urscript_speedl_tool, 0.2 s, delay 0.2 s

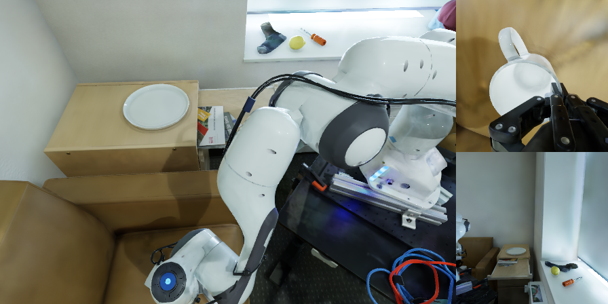R -116 869 106, -1 100 5, 29 5 -96, 6. Camera 761, 0 80 60, 100 0 0

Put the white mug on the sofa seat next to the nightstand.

speedl(in_tool([0.002, 0.001, 0.026, 0.00, 0.00, 0.00]), a=5)
rq_move(254)
